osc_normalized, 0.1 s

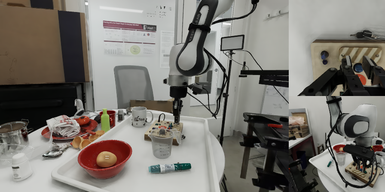R 474 -173 77, -1 0 -100, -7 100 0, 21. Camera 345 492 322, 40 -90 -19, -91 -41 0

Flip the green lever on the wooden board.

[0.004, 0.001, -0.017, 0.000, 0.000, 0.000, 0.51]
